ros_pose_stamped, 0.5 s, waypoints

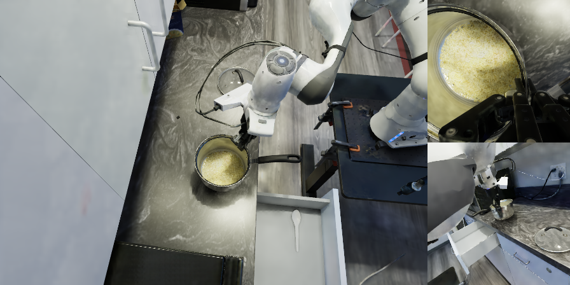R 598 218 118, 16 14 -98, -71 -67 -21, 7. Camera 667 629 939, 3 -45 -89, -100 -7 1
pose: {position: {x: 0.5982, y: 0.2183, z: 0.1176}, orientation: {x: -0.914, y: 0.392, z: -0.045, w: 0.098}}
gripper: {position: 0.0071}

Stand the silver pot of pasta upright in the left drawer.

pose: {position: {x: 0.4667, y: 0.3523, z: 0.1202}, orientation: {x: -0.990, y: 0.095, z: -0.009, w: 0.107}}
gripper: {position: 0.0004}
